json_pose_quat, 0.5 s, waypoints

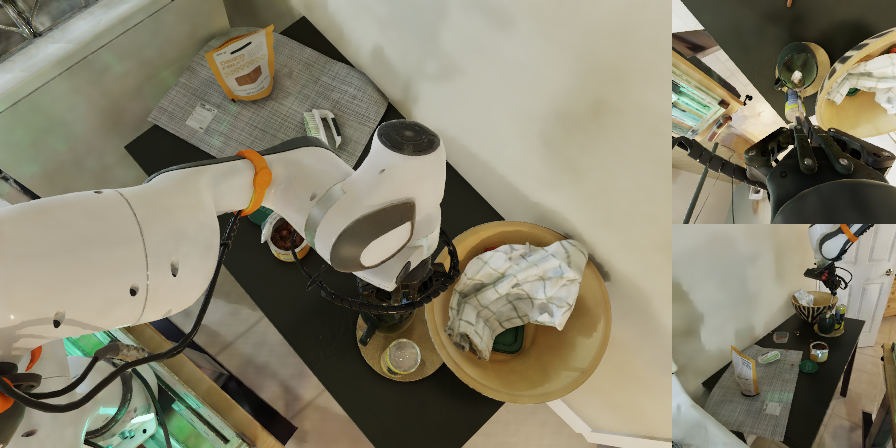R 412 -296 242, -26 -29 -92, 77 -64 -1, 11. Camera 242 -311 1104, 23 20 -95, 64 -77 0
{"arm": {"position": [0.412, -0.296, 0.242], "rotation": [0.078, 0.887, 0.417, -0.181], "gripper": 0.011}}

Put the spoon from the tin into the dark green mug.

{"arm": {"position": [0.420, -0.291, 0.183], "rotation": [0.080, 0.887, 0.420, -0.173], "gripper": 0.000}}
